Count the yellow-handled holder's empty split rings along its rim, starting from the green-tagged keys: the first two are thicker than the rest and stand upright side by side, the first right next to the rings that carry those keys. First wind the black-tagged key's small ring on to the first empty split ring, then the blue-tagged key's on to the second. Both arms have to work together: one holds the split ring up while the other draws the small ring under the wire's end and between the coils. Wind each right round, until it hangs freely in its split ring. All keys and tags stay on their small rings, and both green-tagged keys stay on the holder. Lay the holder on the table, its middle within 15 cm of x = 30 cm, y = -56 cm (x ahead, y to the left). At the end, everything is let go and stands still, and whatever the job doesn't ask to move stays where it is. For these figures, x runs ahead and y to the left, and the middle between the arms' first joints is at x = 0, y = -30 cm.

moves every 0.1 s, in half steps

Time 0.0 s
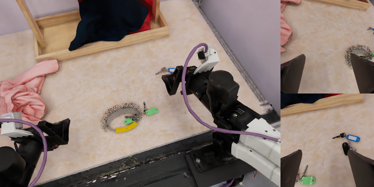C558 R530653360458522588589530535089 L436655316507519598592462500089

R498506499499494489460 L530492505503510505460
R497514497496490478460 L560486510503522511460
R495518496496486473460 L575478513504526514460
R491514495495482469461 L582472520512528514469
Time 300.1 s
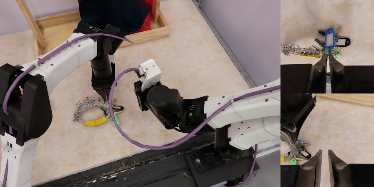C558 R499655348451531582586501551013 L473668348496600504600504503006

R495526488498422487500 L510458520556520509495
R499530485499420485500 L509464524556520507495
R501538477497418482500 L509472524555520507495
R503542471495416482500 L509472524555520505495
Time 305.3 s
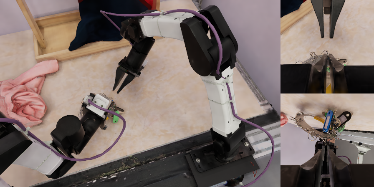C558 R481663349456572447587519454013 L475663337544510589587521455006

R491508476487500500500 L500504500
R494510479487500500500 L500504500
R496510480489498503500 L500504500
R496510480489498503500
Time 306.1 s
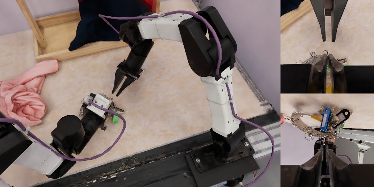C558 R480664346457571444587517454013 L475664337544511589586521454006

R495504496495500503500
R498504499
hold
hold
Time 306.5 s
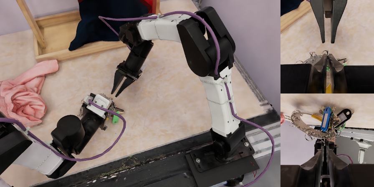C558 R480664346456569443587517453013 L475664337544511589586521454006

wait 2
R496506499
R492512498
R492512498
R494516494
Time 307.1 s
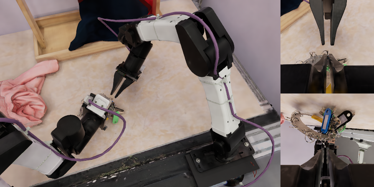C558 R479665346456569443587518454013 L475664337544511589586521454006

R492514493
R493512496
R491512495
R492512493
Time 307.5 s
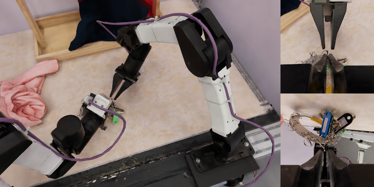C558 R478667345456569443587517454013 L475664337544511589586521454006

R494510494
R495508496
R496504501
hold
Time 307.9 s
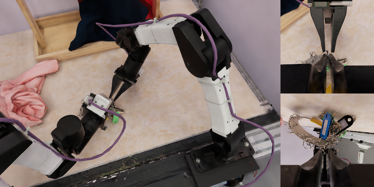C558 R478668344456569443587517454013 L475664337544511589586521454006

hold
hold
hold
R500500500498500499487
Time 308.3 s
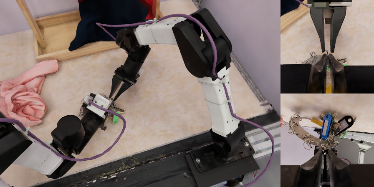C558 R477668344456569443587517454010 L475664337544511589586521454006

R501500498498500499487
R501500498500500500493
R500500500500500500495
R500500500500500500495
R501500498500500500495
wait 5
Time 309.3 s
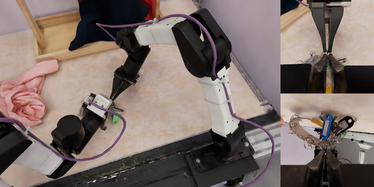C558 R477668344456569443587517453006 L475664337544511589586521454006

hold
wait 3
L500496500502500501514
L500496500502500501511
L500496500500500500509
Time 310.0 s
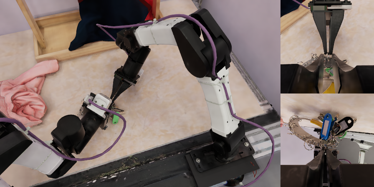C558 R477669344456569443587516453006 L475663337545510589586521454017

R499496502
R499496504 L495508496
R499496504 L497508497
R499496504 L493506483
R499496504 L489504469
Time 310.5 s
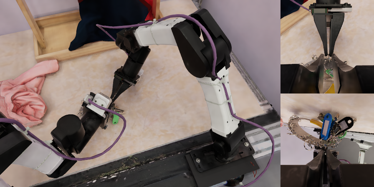C558 R477669344456569442587516454006 L475662337545509589587521455016

R499496504504500499495 L468502448493502502500
R499496504 L452504432487502502500
R499494504514504494495 L439498428474504502500
R501494504524506489495 L435494433464506501500
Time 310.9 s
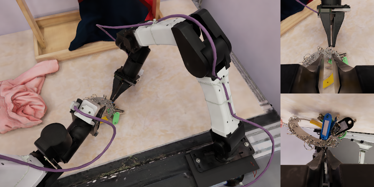C558 R477669344457571444587516453006 L469655329545507589587518455016

R501492504524506489495 L449514448461506504500
R503488505531506487495 L447546443446510510500
R504492508535508484495 L450578434430516516500
R506500508530508484495 L455580442434514517500
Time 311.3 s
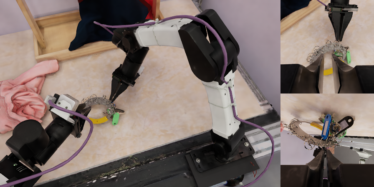C558 R477668343461579453587516454006 L458649324545516588588512453016

R508498509535510484495 L464550442445514508500
R508500513540512481495 L480550443448518506500
R513500512545514478495 L488562452451516508500
R512496516549514478495 L495550463465512506500
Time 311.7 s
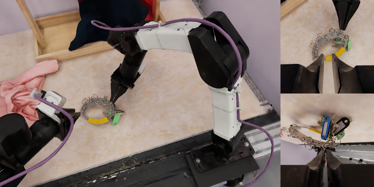C558 R478667341467589467588516454006 L453649320546529584586506450016

R512496521552516476495 L509540471474512502500
R515498526552516476495 L511532478480510502500
R519500527552518475495 L509522486487506500500
R521500528554516475495 L507516490490506499500
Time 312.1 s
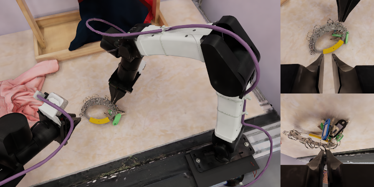C558 R479666341476596487588516455006 L453652318548535580585503447016

R524500531554518475495 L506510494492504499500
R525498533556518476495 L506508495494502500500
R528496536556518476495 L503502499
R532494539556518476495
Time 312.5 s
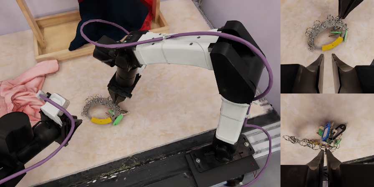C558 R481667340487599508588515455006 L454653317549538578584501446016

R541494542558516476495
R553492544558516474495
R568492549557514472495
R575486555559514473495
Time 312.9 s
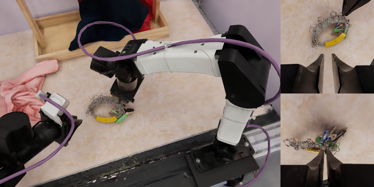C558 R487667342498596529588515455006 L454653317549538578584501446016

R588486559558512470495
R600486561558510468495
R606484563556508469495
R609482566556506469495
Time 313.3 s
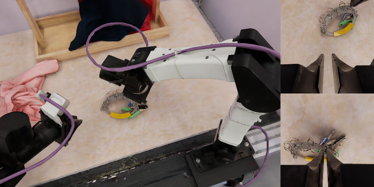C558 R500668346511588546589512456006 L454653317549538578584501446016

R586480561548504475495
R584478564545502478495
R586478565540500479495
R579480561536502480495
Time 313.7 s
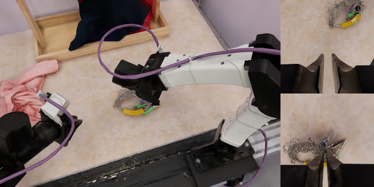C558 R511668350517581556590511458006 L454653317550538578584501446016

R585478563534500479495
R585478563534498479495
R579484556529498480495
R581478557528498479495
